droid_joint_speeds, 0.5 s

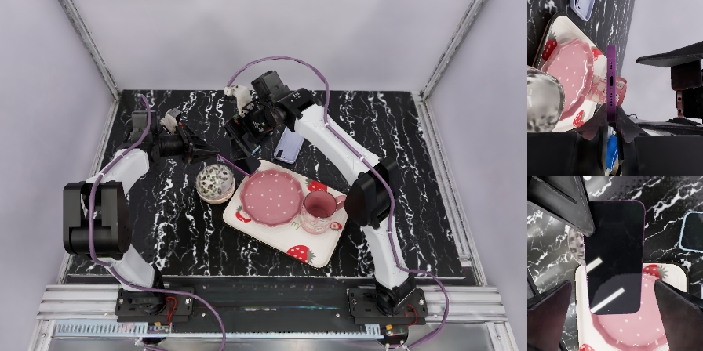R joints 38 127 127 -54 -28 -8, 370 81 203, 13 70 -70, 85 -44 -29, 87. L joints 1 95 60 -8 57 -51, 372 159 180, 42 -83 -38, 17 -34 92, 8. Camera -162 18 959, 50 0 -86, 1 -100 0

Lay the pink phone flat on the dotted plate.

[0.02, -0.01, -0.15, 0.13, 0.01, 0.01, 0.00, 0.00, 0.00, 0.00, 0.00, 0.00, 0.00, 1.00]
